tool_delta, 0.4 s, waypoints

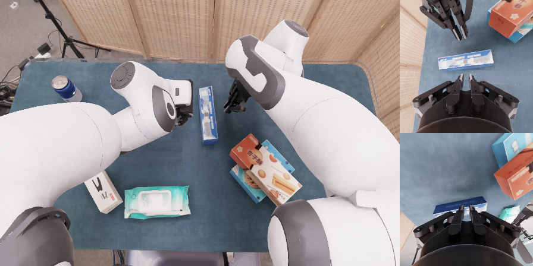R 96 756 377, -39 90 -17, -1 -19 -98, 14. L -41 759 362, 39 91 17, 0 18 -98, 14. Camera 864, 0 94 35, 100 0 0

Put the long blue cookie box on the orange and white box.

R500489515499500500501 L496492512501500500501
